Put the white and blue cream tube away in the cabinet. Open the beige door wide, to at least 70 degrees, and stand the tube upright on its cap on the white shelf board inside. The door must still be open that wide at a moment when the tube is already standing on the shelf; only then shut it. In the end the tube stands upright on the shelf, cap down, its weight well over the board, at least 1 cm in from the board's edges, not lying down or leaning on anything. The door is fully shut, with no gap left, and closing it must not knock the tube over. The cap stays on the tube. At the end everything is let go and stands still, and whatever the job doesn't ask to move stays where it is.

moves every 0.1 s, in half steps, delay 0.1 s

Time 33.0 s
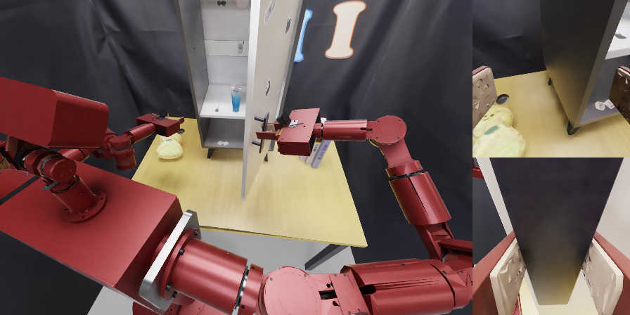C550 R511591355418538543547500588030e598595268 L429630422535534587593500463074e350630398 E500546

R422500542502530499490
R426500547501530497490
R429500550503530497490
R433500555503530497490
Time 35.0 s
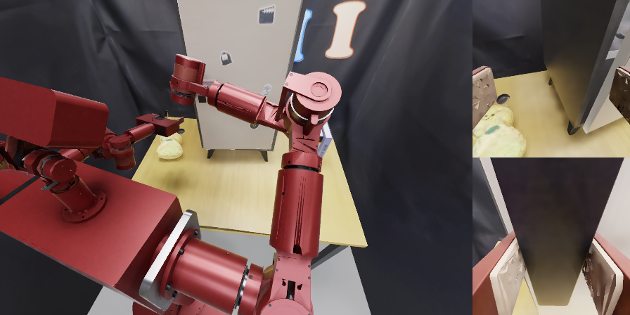C550 R462591424500537593600500500030e528559326 L428630422534534587593500464074e350630398 E500546

R498502507e495514508
R499500504e499514509
R501502504
R499502504499502498490
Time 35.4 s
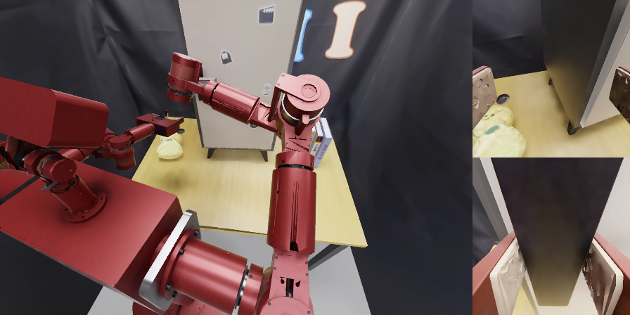C550 R462591426502537593600500497030e525562328 L429630422534534587593500464074e350630398 E500546

R499502504
R499500504
R501500504500502500490
R500500506
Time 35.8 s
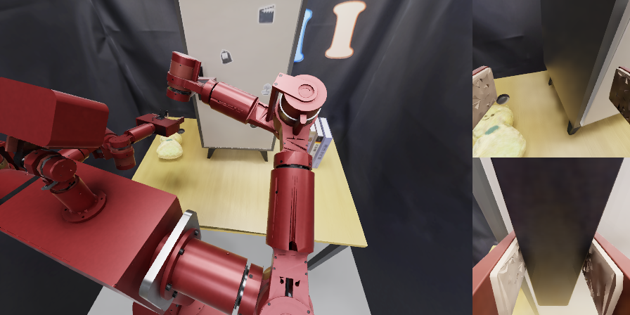C550 R462591427503537593600500496030e523562328 L429630422534534587593500464074e350630398 E500546

R501500508500502500490
R499502509500504500490
R499502509e490516508
R499502504e496514508
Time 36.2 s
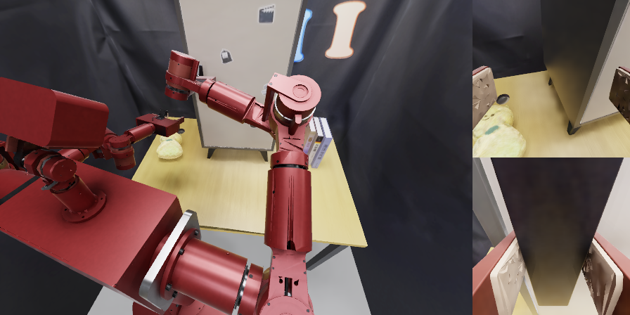C550 R462591429506537593600500494030e522563329 L429630422534534587593500464074e350630398 E500546

hold
hold
hold
R500500500500500500540
R500500500500500500540
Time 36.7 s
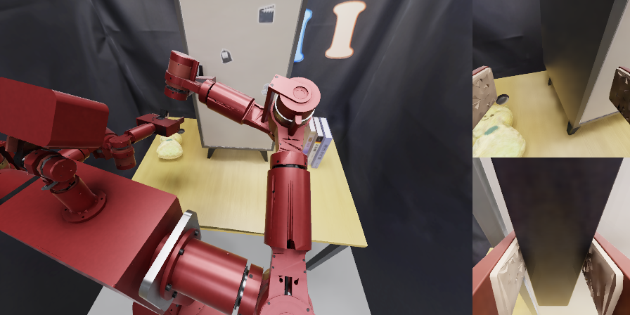C550 R462591429506537593600500494037e521564329 L429630422535534587593500463074e350630398 E500546

R502502499498500501531
R500500500500500500505
hold
hold
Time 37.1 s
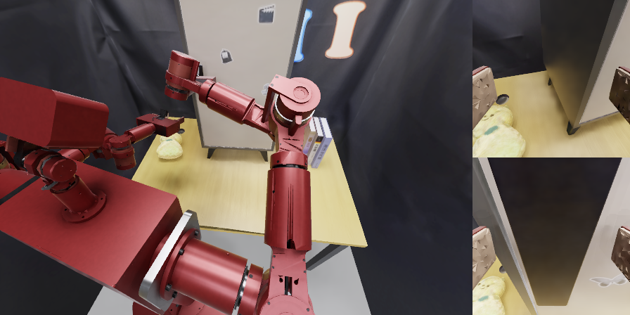C550 R462591429506537593600500494074e522564329 L429630422535534587593500463074e350630398 E500546

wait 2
R498496477
R499494456
R497488429
R495484410
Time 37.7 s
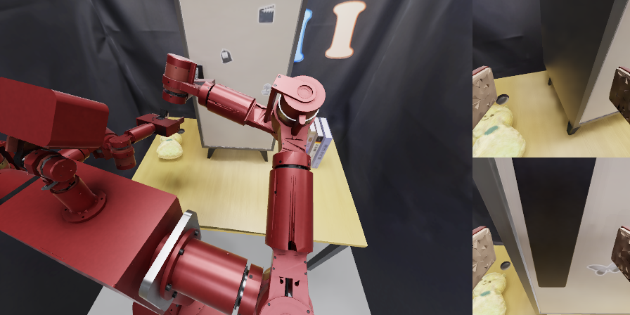C550 R462591422506537593600500494074e523562328 L429630422535534587593500463074e350630398 E500546

R496482418
R496486436
R498492467
R500498494
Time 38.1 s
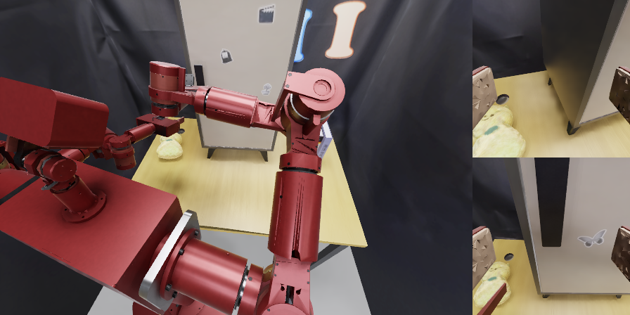C550 R460588407506537593600500494074e525556324 L429630422535534587593500463074e350630398 E500546

hold
hold
hold
hold
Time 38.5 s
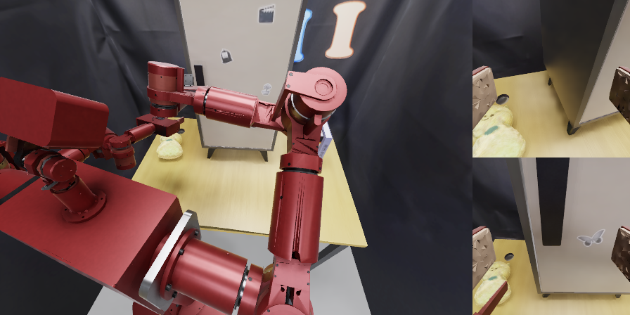C550 R460587406506537593600499494074e525555323 L429630422535534587593500463074e350630398 E500546

hold
hold
hold
hold
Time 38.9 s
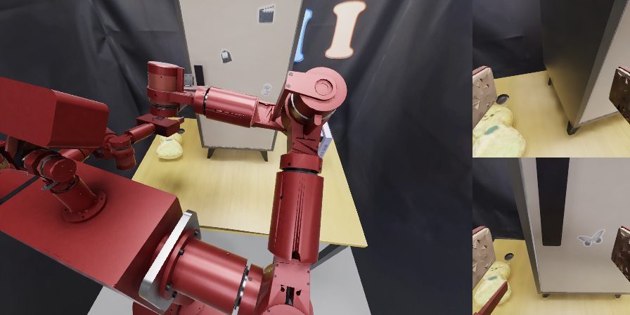C550 R460587406506537593600499494074e525555323 L429630422535534587593500463074e350630398 E500546

hold
hold
hold
hold
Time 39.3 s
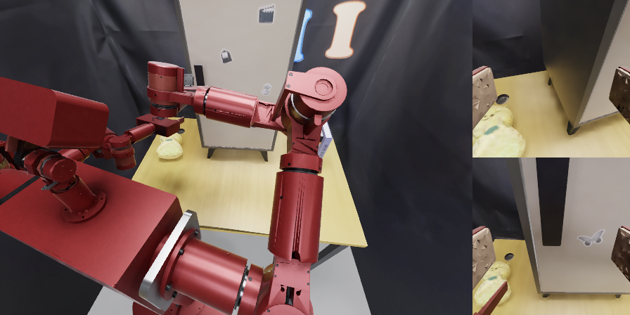C550 R460587407506537593600499494074e525555323 L429630422535534587593500463074e350630398 E500546

done
